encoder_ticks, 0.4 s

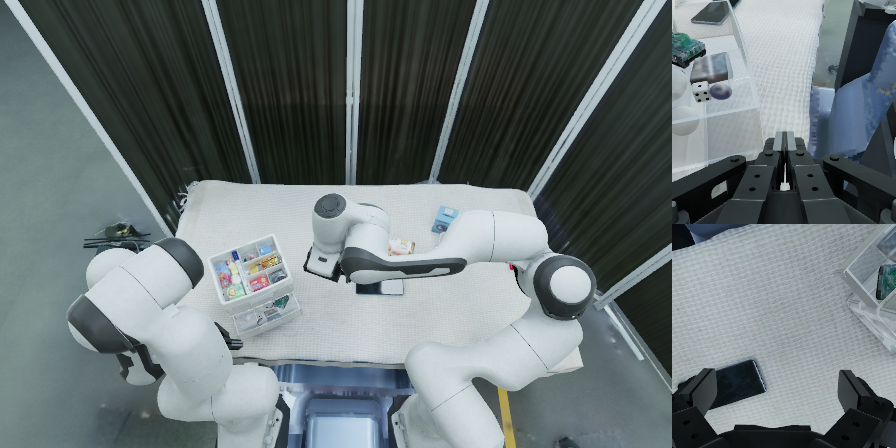R joints -60 64 110 -139 -58 98 -123, 337 16 254, 0 1 -100, 34 94 1, 85. L joints 3 9 52 -163 -44 108 131, 182 307 85, 13 -84 -53, -99 -16 2, 1. Camera -161 -24 1243, 56 3 -83, 3 -100 -2
1368,2780,3303,461,1384,3158,653,85,2081,2156,2636,196,1550,3282,3534,1

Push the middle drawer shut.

1368,2780,3303,462,1386,3158,653,85,2072,2062,2645,171,1491,3356,3438,0
